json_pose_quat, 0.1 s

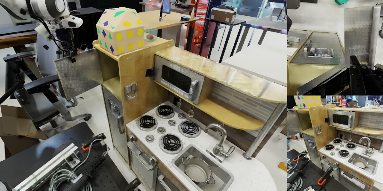R 387 487 409, 2 6 -100, -15 99 5, 0. Camera 228 -339 761, 47 64 -61, 80 -59 0
{"arm": {"position": [0.387, 0.487, 0.409], "rotation": [0.013, -0.077, 0.997, 0.028], "gripper": 0.000}}

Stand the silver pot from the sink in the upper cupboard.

{"arm": {"position": [0.386, 0.486, 0.410], "rotation": [0.014, -0.079, 0.996, 0.028]}}
